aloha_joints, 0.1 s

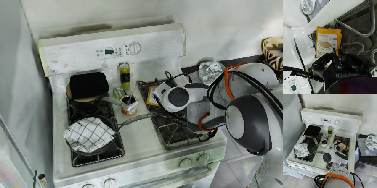R joints -18 5 10 -133 -84 171 2, 611 -39 222, 60 -22 -77, -72 27 -64, 17. Camera -103 363 1039, 69 -25 -68, -33 -94 1
[-0.322, 0.091, 0.181, -2.330, -1.471, 2.978, 0.040, 0.20]

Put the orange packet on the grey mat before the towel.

[-0.319, 0.088, 0.180, -2.327, -1.452, 2.970, 0.025, 0.00]
